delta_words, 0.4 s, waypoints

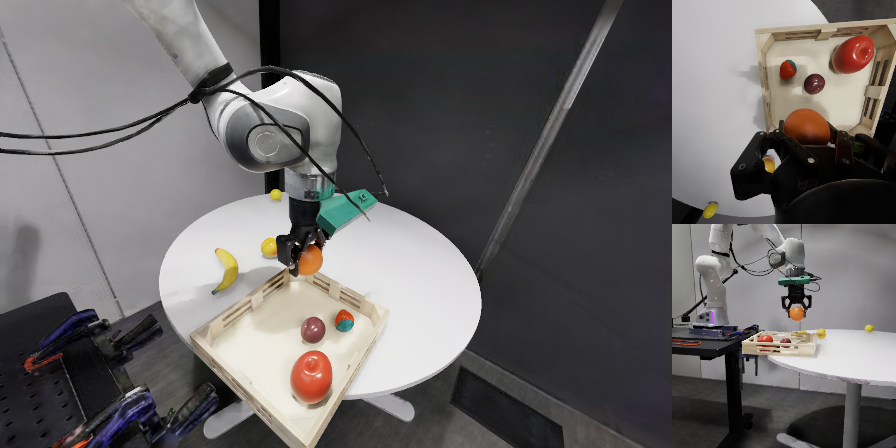R -28 329 419, 1 100 4, -60 4 -80, 67. Camera 476, 5 47 88, 99 -11 0

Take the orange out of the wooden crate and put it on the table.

R right 98 down 27 away 121 tipnear 2 cw 1 tipleft 1 close 40
